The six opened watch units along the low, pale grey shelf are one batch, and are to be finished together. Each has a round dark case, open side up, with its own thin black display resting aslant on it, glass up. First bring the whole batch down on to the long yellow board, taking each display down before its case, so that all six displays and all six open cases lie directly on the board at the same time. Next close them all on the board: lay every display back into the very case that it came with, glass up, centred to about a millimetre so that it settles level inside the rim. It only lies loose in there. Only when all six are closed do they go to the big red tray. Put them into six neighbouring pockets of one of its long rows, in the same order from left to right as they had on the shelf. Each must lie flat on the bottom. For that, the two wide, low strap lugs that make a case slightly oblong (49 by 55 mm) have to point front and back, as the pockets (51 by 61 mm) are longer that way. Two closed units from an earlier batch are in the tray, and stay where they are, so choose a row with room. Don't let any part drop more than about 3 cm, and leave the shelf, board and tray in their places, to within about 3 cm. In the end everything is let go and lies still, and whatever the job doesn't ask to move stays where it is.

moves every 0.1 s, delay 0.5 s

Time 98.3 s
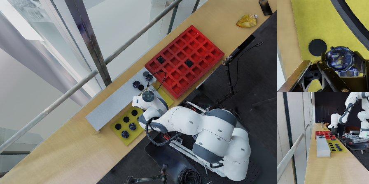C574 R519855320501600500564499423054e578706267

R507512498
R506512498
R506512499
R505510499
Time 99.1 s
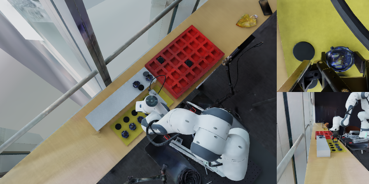C574 R522862317501600500568500427054e576708269

R503501500
R503501499
R503501499
R503501499
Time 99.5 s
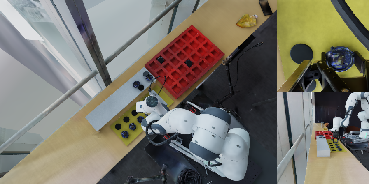C574 R522864317501600500568499427054e575709269

R502500499
hold
hold
hold
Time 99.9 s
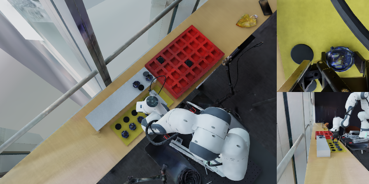C574 R523864317500600500568500427054e575709269

R500499500500500500516
R500500500500500500516
R500499500500500500516
R500499500500500500510
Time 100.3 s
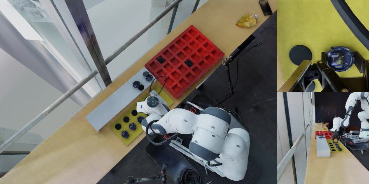C574 R523864317500600500568500427054e575709269

R500493500
R500488500
R498477505500507500500
R497467510500513500500
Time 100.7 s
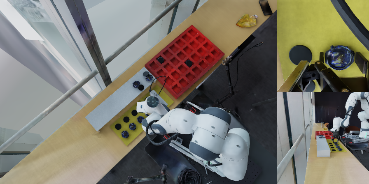C574 R523864317500600500568500427069e575709269

R496463515499521499500
R495461517499525499500
R494464520499528498500
R493467522499529498500
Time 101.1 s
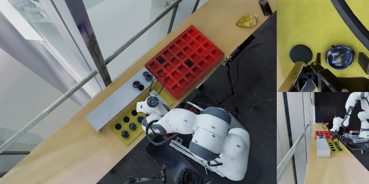C574 R523863318499600501568501426070e576708269

R493469523499530497500
R493471524499530497500
R492472526499530497500
R492473527499530497500
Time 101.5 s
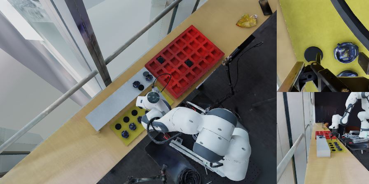C574 R521853323498600501550502414070e580705267

R491475529499530497500
R491477530500530496500
R490482532500530496500
R489487534500530496500
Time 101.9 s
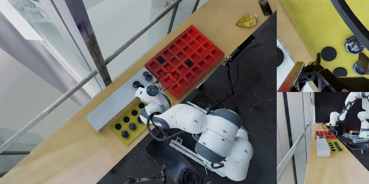C574 R519846331497600500524501403070e581703267

R488494536500531496500
R486498537500531496500
R489502528500523496500
R489505527500520496500
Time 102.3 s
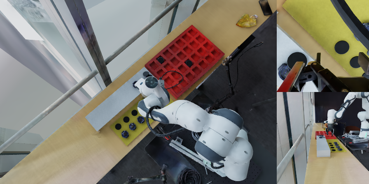C574 R516838339496600499495499400070e581704268

R490506525499519496500
R491506524499519496500
R493505520499515496500
R494507516500510497500
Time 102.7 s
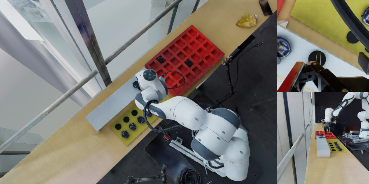C574 R514835348497600500468499405070e578706269

R495509512500506497500
R495510509500505497500
R496510508500504497500
R495510508500503497500
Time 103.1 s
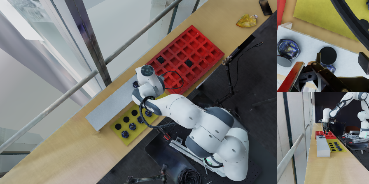C574 R512837354497600500454499411070e574710271

R495510508499503497500
R495508507499503498500
R495506505499503498500
R496504503499502498500
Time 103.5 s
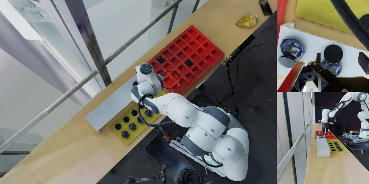C574 R511839356498600500452499412070e572713272

R496502501
R496501500
R496501500
R497501501
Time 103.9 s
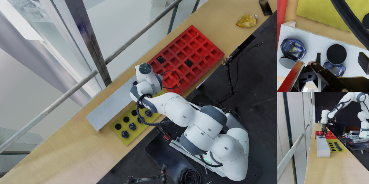C574 R511841358499600501451500413070e570715273

R498502501
hold
hold
hold
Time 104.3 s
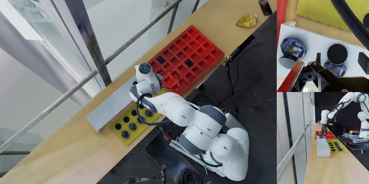C574 R510841358499600500451500413070e570716273

hold
R501498500
R501498500
R502498500
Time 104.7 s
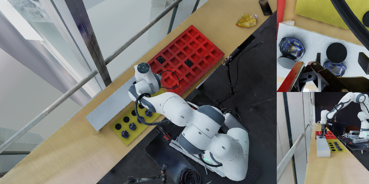C574 R510842358500600500449500414070e569717274

R502499500
R502499499
R500505501500501500500
R499512502500503500500
R499515502
R498518502
R496516503
R495513503
R494510503
R494507503
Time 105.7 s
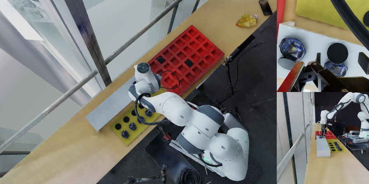C574 R510843358501600499448500415070e568717274

R494506503502501502500
R493505504502501503500
R494505504502501503500
R494505503501501503500
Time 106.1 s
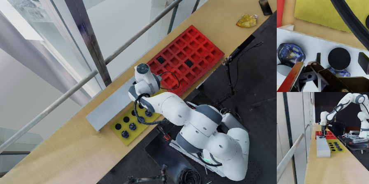C574 R511847358502600499448500415070e567719275

R494505503501501502460
R495504502501501502460
R497503502501500501460
R498502501500500501460
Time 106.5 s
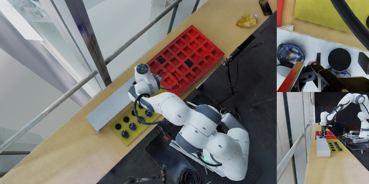C574 R511847358502600499448500415070e567719275

R499500501500499500460
R499499500500499500460
R499499500500499500460
R500500500500499500460
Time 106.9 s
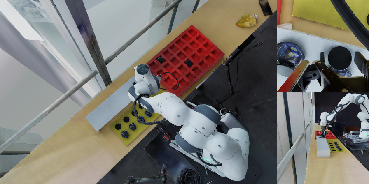C574 R510848359501600500447500415049e567720275

hold
hold
hold
hold
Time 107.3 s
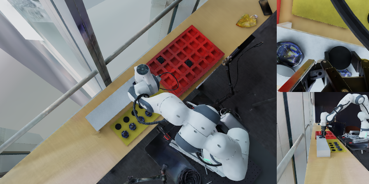C574 R509848359500600500447500415044e566720275

R501494500
R501489500
R504476497
R507464493
R518461482
R528463470
R538474459
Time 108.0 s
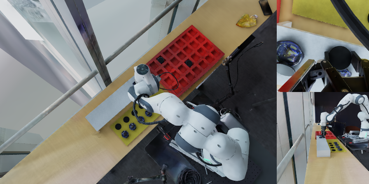C574 R509848359500600500447500415044e567720275

R543484453
R544497453
R543506455
R535519465
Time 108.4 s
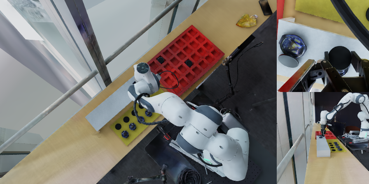C574 R509841359499600502448501415044e569716273

R526528474
R517534483
R509535489
R506534495
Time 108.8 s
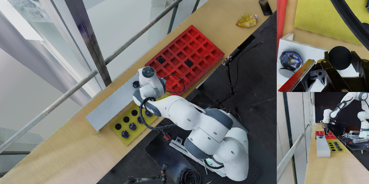C574 R518840349500600500448500414044e574709269

R505530499
R503524500
R501518501
R499514501
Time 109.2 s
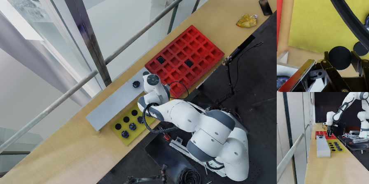C574 R524849343500600500447500415044e574709268

R498511501
R499510501
R499510502
R499510502
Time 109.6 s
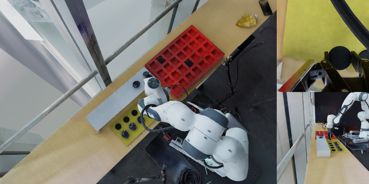C574 R525858342501600500447500415044e571713269

R499509502
R499506501
R499503501
hold
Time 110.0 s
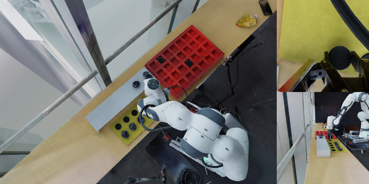C574 R525861342501600500447500415044e569715270

hold
hold
hold
R500499500500500501523
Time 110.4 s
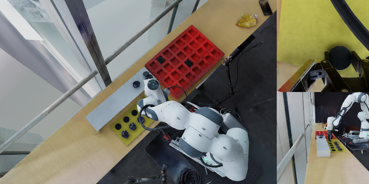C574 R525863342501600500447500415044e568716271

R500499500500500500523
R500499499500500500523
R500499499500500500516
R500499499500500500507
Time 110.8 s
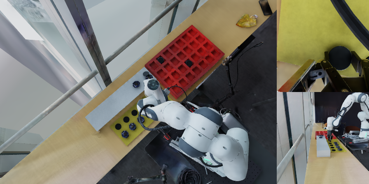C574 R525863342501600500447501415044e568716271

hold
hold
hold
hold
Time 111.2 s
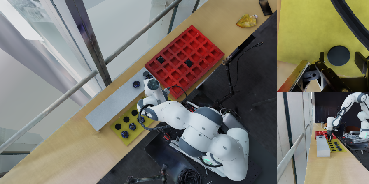C574 R525863343500600500447500415067e568716271

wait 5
R500493499
R500487499
R500478499500506500500
R502471499500513500500
R505468497499520499500
R507468494498525498500
R508469493498528498500
R509471493498529498500
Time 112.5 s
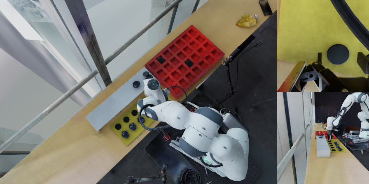C574 R524862343499600501447500415067e569715271

R509472493498529498500
R509473493498530497500
R508473495498530497500
R505473497498530497500
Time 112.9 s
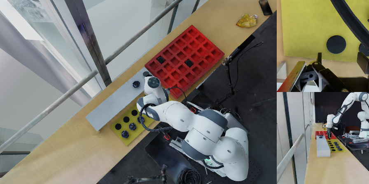C574 R523853344498600501430500428067e571712267

R501476501498530498500
R497478505498530498500
R492482510499530498500
R488485514499530497500
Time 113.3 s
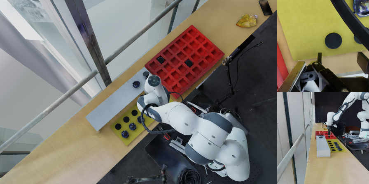C574 R523845344498600501413499451067e574709264

R485490516499530497500
R484495519499530497500
R483500521500530496500
R482503522500530496500
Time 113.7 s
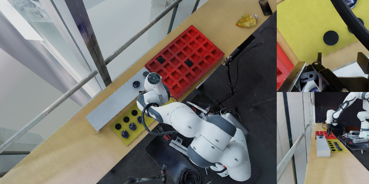C574 R521839345498600501403498478067e575707262

R482505523500530496500
R481505523499531496500
R482506523499531497500
R481506524499531497500
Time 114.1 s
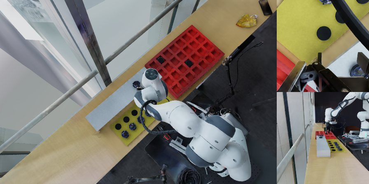C574 R517835348497600500400497506067e573709262

R481507523500530497500
R481508523499530496500
R481510522499529496500
R482512520499527497500
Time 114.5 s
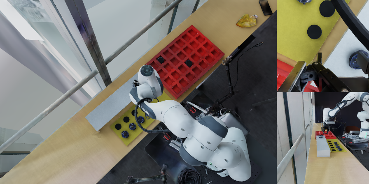C574 R512835353497600500406497534067e568714263

R486512517500522497500
R490514512500514497500
R494514508499508497500
R495514505499505497500
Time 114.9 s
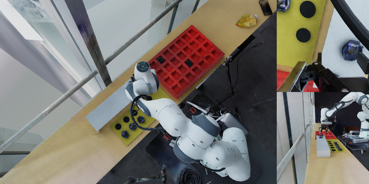C574 R506836359497600500419498559067e563720265

R496514504499504497500
R496514503499503498500
R495514502498503498500
R495513501498503498500
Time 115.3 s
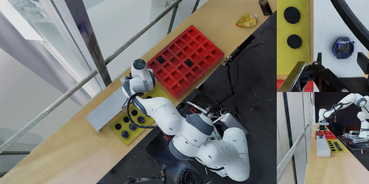C574 R503839363498600501430498571067e560726267

R496510501498503498500
R496508500498502499500
R497506499498502499500
R497505499498502499500
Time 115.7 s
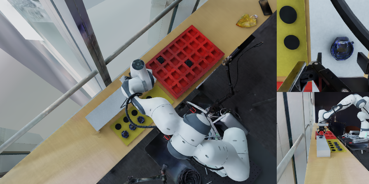C574 R503842364499600501430498572067e558728268

R497505499498502499500
R497505499498502499500
R498504500
R498503500
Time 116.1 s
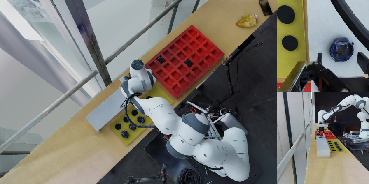C574 R503843364499600501431498572067e558730268

R499502500
hold
hold
hold
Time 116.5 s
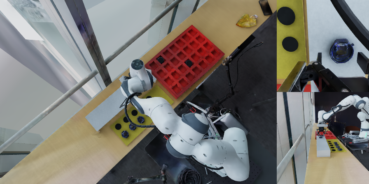C574 R502844364499600500431500573067e557730269

hold
hold
R497503502
R494507504
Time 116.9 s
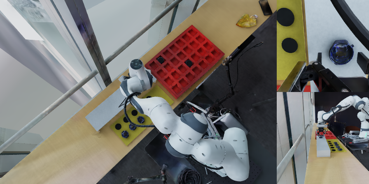C574 R502845364500600500432500573067e557732269

R494509504
R496511503
R498510502
R499508501
R499505501
R499503501
R498502502
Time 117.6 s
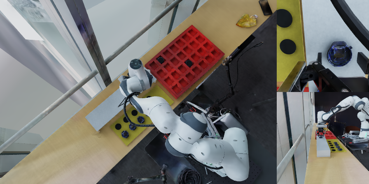C574 R501846365500600499432500573067e557733270

R498501502
R499501502
R499502502
R499502501501499500460
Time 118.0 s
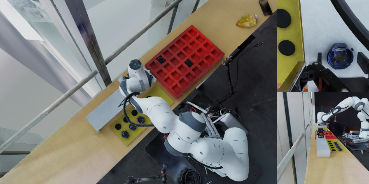C574 R501848364500600499432501573067e556734270

R499501501501499500460
R499501501501499500460
R500500502501499500460
R500500502501499500460
R500500502501499500460
R500500501501499500460
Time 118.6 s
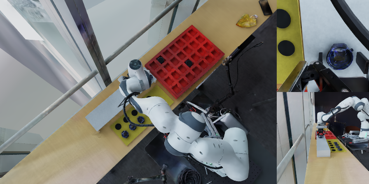C574 R500848364500600499432501573054e556734271

hold
hold
hold
hold
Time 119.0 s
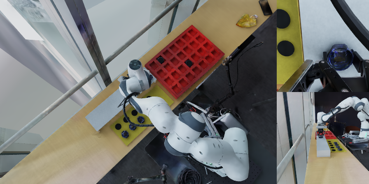C574 R500848365500600499432500573049e556735271

R502487499
R502475499500498500490
R508468493500490500490
R514463486499482499490
R523468476498476499490
R530474469497474499490
R535482464497473500490
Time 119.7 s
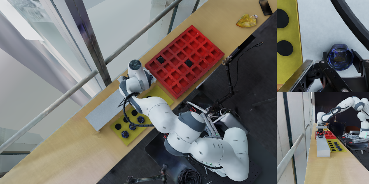C574 R500848365500600501431499573049e556734270

R537487463498472500490
R538491462498472500490
R538492461498472500490
R538494461498472500490
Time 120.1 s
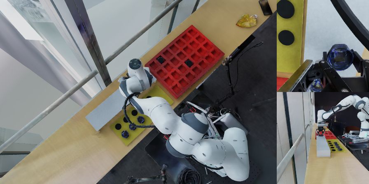C574 R502840364500600502418499557049e558728268

R537496462498472500490
R537499463497471500490
R536502463497471501490
R534505464497471501490
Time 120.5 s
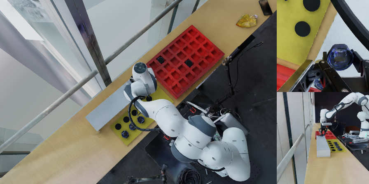C574 R509839357501600502405500532049e563720264

R532507464497472501490
R530510465498472501490
R528512466498471501490
R527514468498471501490
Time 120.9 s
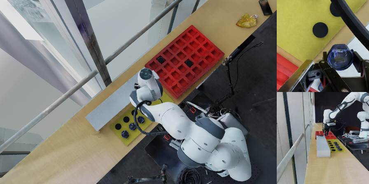C574 R518840349502600502400501504049e568713261

R527515470498471501490
R526517473498471501490
R525518475498472502490
R522518478497475502490
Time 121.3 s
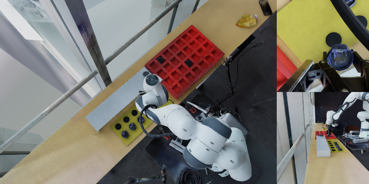C574 R525845342502600502403502476049e572709260

R519516480497480502490
R515513483497484502490
R511507487498490503490
R508506491499494502490
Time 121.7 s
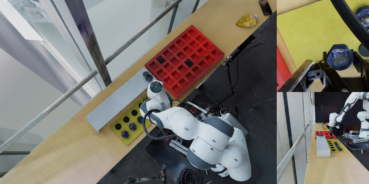C574 R531852335502600502414503449049e574708261

R506505493499498502490
R506506494
R506508495
R507509497
